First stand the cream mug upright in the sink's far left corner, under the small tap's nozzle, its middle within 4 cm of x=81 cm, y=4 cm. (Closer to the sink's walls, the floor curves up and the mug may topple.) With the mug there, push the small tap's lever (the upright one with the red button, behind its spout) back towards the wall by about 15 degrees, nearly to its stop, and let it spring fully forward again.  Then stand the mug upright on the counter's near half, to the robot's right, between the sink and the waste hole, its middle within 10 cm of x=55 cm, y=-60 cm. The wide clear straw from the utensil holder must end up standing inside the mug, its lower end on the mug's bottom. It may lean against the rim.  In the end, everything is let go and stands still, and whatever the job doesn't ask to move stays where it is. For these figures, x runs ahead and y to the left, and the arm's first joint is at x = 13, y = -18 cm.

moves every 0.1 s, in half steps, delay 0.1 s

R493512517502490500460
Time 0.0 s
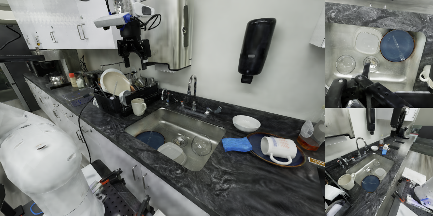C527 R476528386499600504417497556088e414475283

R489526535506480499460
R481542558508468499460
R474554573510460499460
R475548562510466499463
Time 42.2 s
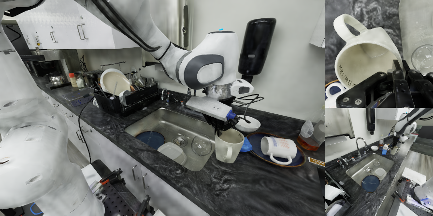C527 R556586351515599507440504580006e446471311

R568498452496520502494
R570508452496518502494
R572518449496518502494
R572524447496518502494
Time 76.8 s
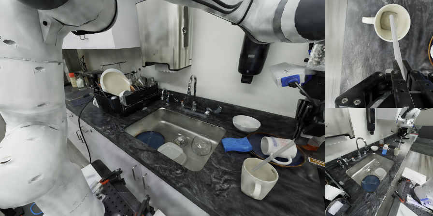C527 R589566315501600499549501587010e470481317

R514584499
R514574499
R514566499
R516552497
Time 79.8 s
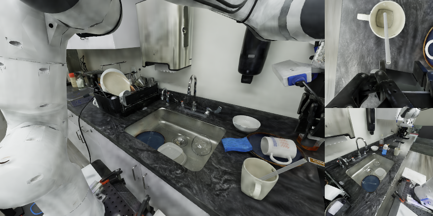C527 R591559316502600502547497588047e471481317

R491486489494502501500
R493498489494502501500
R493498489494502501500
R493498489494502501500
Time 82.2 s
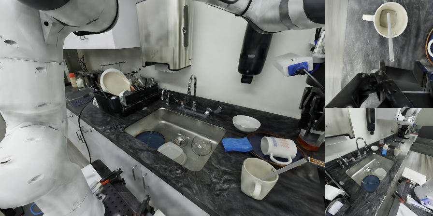C527 R590558315501600499549501587047e470481316

hold
hold
hold
hold
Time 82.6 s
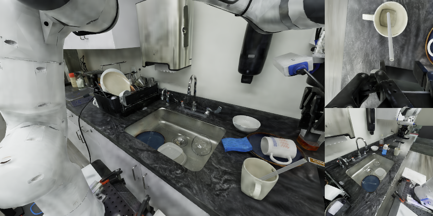C527 R590557315502600499549500587047e470481316

done
